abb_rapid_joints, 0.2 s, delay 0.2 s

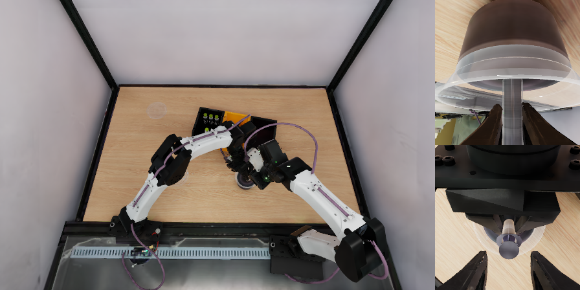R joints 35 72 52 -47 -6 -14, 223 -127 133, 27 32 -91, 77 -64 0, 36. L joints -46 134 110 -62 39 -96, 242 -107 70, -42 -47 -78, 74 -68 1, 15. Camera -133 -22 968, 49 5 -87, 11 -99 0
T_ROB_R: MoveAbsJ [35.1,71.6,52.2,-47.0,-6.4,-14.1], vmax, fine, tool0;
T_ROB_R: g_MoveTo 35.7;
T_ROB_L: MoveAbsJ [-45.8,134.1,110.2,-62.4,39.2,-95.5], vmax, fine, tool0;
T_ROB_L: g_MoveTo 15.1;

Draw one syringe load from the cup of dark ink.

T_ROB_R: MoveAbsJ [35.6,73.4,49.7,-42.7,-5.8,-13.1], vmax, fine, tool0;
T_ROB_R: g_MoveTo 36.0;
T_ROB_L: g_MoveTo 0.0;
